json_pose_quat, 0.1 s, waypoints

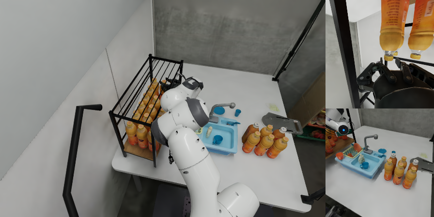R 812 293 319, 66 75 -6, -75 66 -1, 52. Camera -149 173 1152, 65 9 -76, 13 -99 0
{"arm": {"position": [0.812, 0.293, 0.319], "rotation": [0.625, -0.302, 0.664, 0.277], "gripper": 0.052}}

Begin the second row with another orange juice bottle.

{"arm": {"position": [0.815, 0.295, 0.306], "rotation": [0.609, -0.304, 0.678, 0.277]}}
